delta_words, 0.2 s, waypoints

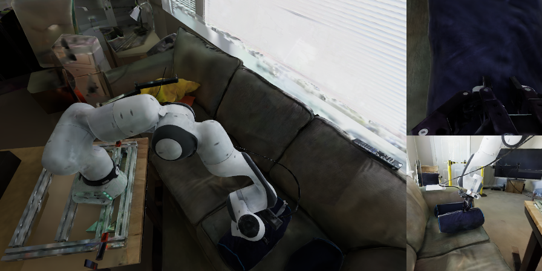R 254 1008 237, 31 94 18, 63 -6 -77, 26. Camera 1353, 0 78 63, 100 0 0

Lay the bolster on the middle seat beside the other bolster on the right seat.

R right 29 down 10 near 18 tipright 1 close 26
